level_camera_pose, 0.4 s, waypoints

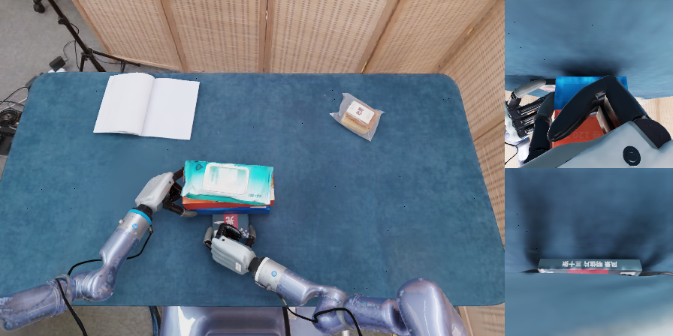R -52 819 147, -1 83 56, -100 1 -4, 95, tips -34 69 137, -44 151 145, -40 75 88, -58 70 83, -71 71 70. L -152 792 232, 85 53 2, -3 0 100, 90, tips 5 76 135, 17 156 145, 25 77 92, 37 78 76, 51 81 63. Camera 834, 1 93 37, 100 -1 0
R487705287499583556400501496095t500500500i500500500m500500500r500500500l500500500 L462698308585553502497500600090t500500500i500500500m500500500r500500500l500500500

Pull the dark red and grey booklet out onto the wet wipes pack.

R487705285498583556400500495080 L462698308585553504496500600075i500499500
